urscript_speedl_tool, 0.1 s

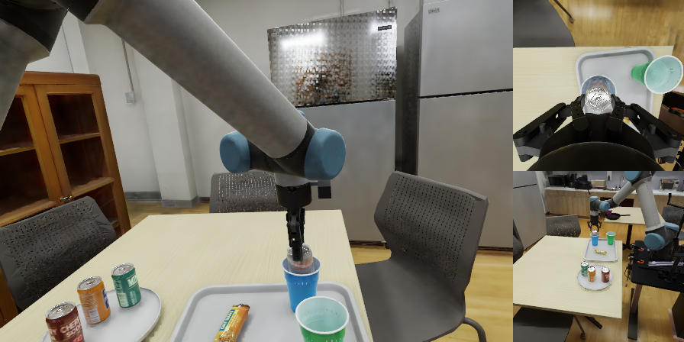R 61 338 615, 1 100 0, -20 0 -98, 54. Camera 503, -2 24 97, 99 10 0

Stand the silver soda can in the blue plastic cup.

speedl(in_tool([-0.001, 0.000, 0.064, 0.00, 0.00, 0.00]), a=5)
rq_move(213)
